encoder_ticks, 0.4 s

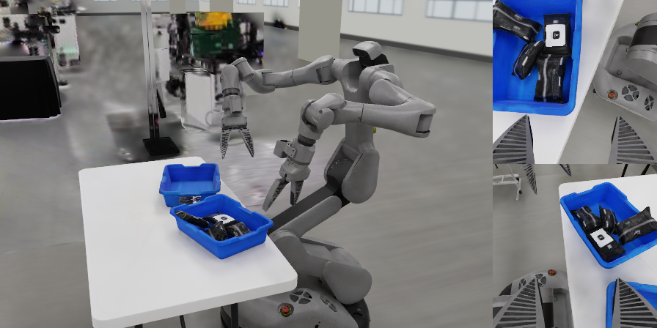R joints -15 -39 -58 -104 24 -65 66, 277 28 206, 7 56 -83, 99 -12 0, 106. L joints 58 85 21 -114 -14 47 -74, 240 378 142, 25 -20 -95, -90 -40 -16, 119. Base. Camera 778 1704 808, -29 -89 -34, -95 30 0
1875,1606,1391,866,2316,1314,2803,106,2705,3018,2283,752,1885,2580,1208,119,0,0,2048

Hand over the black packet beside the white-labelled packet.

1875,1606,1392,866,2316,1313,2803,105,2706,3018,2282,752,1885,2580,1208,119,19,0,2048
